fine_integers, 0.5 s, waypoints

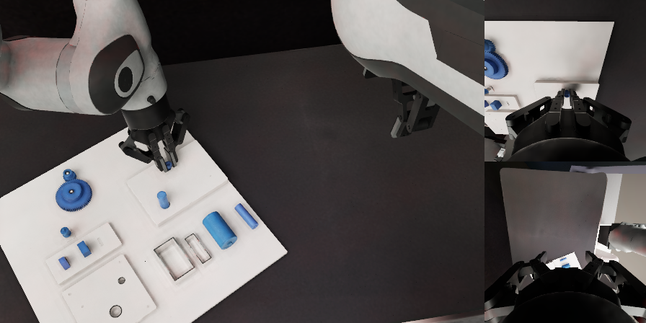R 339 -252 316, 2 -1 -100, -100 -3 -2, 85. L 485 37 43, -22 -10 -97, 42 -91 0, 12. Camera 1 -6 797, 51 -10 -85, -20 -98 0
33934,-25214,31558,-22477,21829,-383,8495,48529,3714,4282,29928,6619,-3697,1163

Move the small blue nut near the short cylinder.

33933,-25213,31557,-22477,21829,-383,8500,47162,4478,10653,30020,6613,-3677,0
